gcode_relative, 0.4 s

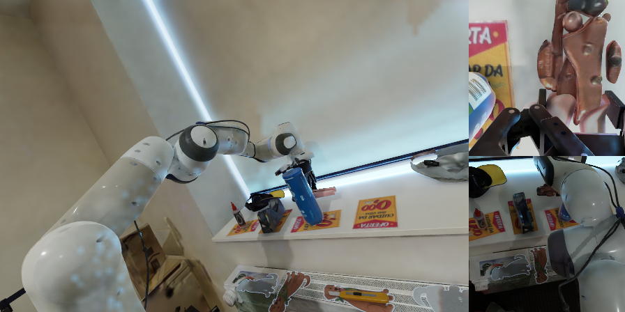R 764 30 47, -6 3 -100, 98 18 -5, 62. Camera 44 -459 400, 64 77 -4, 67 -59 -45

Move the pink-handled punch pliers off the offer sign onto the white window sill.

G91 G1 X-0.6 Y0.3 Z-20.8 A0.1 B0.0 C0.1 S22.1
